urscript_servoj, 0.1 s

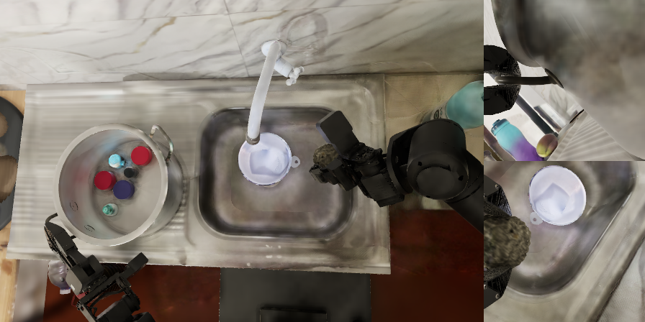R joints -45 -36 51 -104 -100 74 -48, 425 -79 178, 29 24 -93, 61 -79 -1, 65. L joints 51 28 0 -112 -110 64 -14, 243 557 284, 73 69 4, -49 56 -67, 9. Camera 297 6 1008, 14 15 -98, 2 -99 -14
servoj([-0.7936, -0.6306, 0.8836, -1.8182, -1.7469, 1.2878, -0.8426]) # right
rq_move(76) # right
servoj([0.8882, 0.4814, 0.0035, -1.9629, -1.9139, 1.1251, -0.2449]) # left
rq_move(231) # left

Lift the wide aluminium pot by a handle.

servoj([-0.7789, -0.7992, 0.8509, -1.9166, -1.7926, 1.2613, -0.8058]) # right
rq_move(189) # right
servoj([0.9171, 0.4202, -0.0243, -1.9787, -1.9877, 1.1575, -0.2649]) # left
rq_move(255) # left
